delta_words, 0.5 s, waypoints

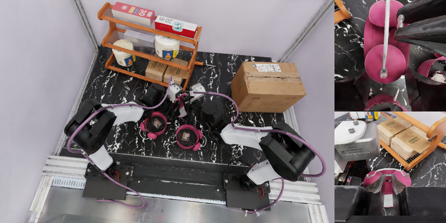R 89 727 443, -49 14 86, 87 -4 50, 9. L 52 808 425, 75 56 37, 55 -20 -81, 57. Camera 882, 1 89 45, 100 -1 0

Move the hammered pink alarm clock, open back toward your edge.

R right 1 down 12 near 4 tipnear 1 ccw 1 close 9 L left 1 down 1 away 1 tipaway 0 close 40
